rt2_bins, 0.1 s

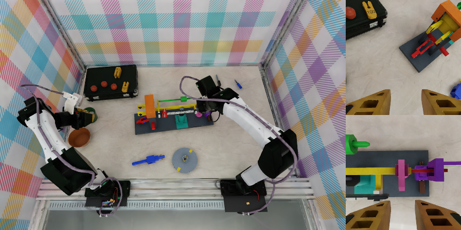R 335 -139 178, 48 7 -87, 14 -99 0, 23. L 258 355 239, 54 -54 -64, -51 -82 26, 29. Camera -163 1 960, 50 1 -87, -1 -100 -1

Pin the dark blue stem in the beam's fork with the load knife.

0 128 128 128 128 128 128 188 128 128 128 128 128 128 173
